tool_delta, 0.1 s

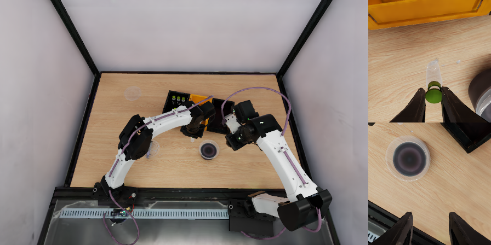R 200 760 339, -14 97 21, 84 1 55, 35. L 46 896 434, 4 100 8, 94 -1 -33, 15. Camera 968, 0 87 49, 100 0 0

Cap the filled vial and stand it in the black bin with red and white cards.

R500500500500500500501 L500500505501500500485
